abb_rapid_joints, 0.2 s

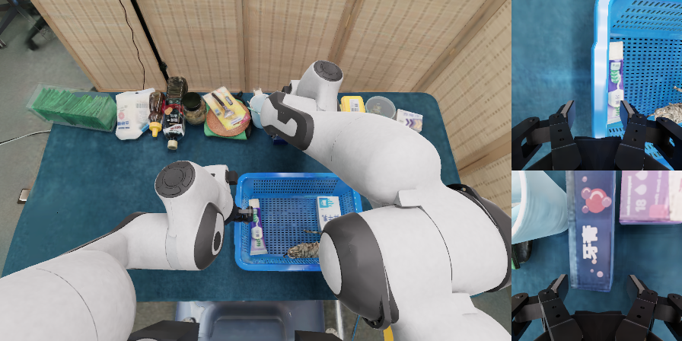R joints 10 43 1 -94 15 140 -51, 685 -87 48, 4 20 -98, 10 -98 -19, 68. L joints 1 -3 -29 -154 -32 156 -48, 377 45 118, 2 -23 -97, 7 -97 23, 52. Camera 226 -19 850, 38 2 -93, 6 -100 0
T_ROB_R: MoveAbsJ [10.2,43.1,1.3,-94.0,15.5,140.4,-51.3], vmax, fine, tool0;
T_ROB_R: g_MoveTo 68.1;
T_ROB_L: MoveAbsJ [1.5,-2.6,-28.7,-154.5,-32.2,155.8,-47.6], vmax, fine, tool0;
T_ROB_L: g_MoveTo 51.8;

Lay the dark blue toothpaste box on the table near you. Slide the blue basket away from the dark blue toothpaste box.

T_ROB_R: MoveAbsJ [10.9,47.6,1.0,-88.1,15.1,139.6,-50.0], vmax, fine, tool0;
T_ROB_R: g_MoveTo 68.0;
T_ROB_L: MoveAbsJ [1.5,0.6,-28.8,-153.2,-31.9,158.1,-47.5], vmax, fine, tool0;
T_ROB_L: g_MoveTo 52.0;
